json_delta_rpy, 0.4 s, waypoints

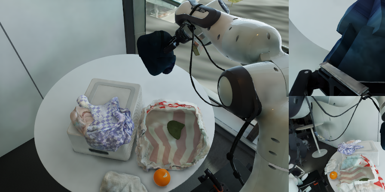R 753 -195 328, 54 33 -78, -52 85 0, 88. Camera 60 336 969, 56 -33 -76, -51 -86 0

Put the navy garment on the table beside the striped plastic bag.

{"arm": {"position": {"x": 65.9, "y": -8.9, "z": -53.1}, "rotation": {"roll": 5.8, "pitch": -10.0, "yaw": 7.7}}}
